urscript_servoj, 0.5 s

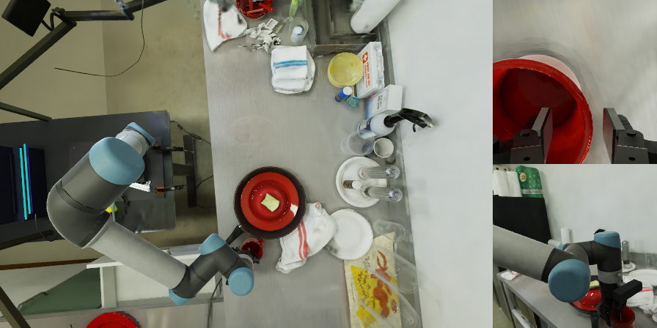R joints -229 -64 92 -118 -90 56, 516 -387 80, 0 0 -100, -96 26 0, 35. Camera 555 -81 1046, 0 6 -100, 100 -7 0
servoj([-3.9925, -1.1196, 1.6081, -2.0583, -1.5740, 0.9853])
rq_move(150)

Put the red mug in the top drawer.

servoj([-3.9947, -1.1184, 1.6119, -2.0630, -1.5740, 0.9835])
rq_move(254)
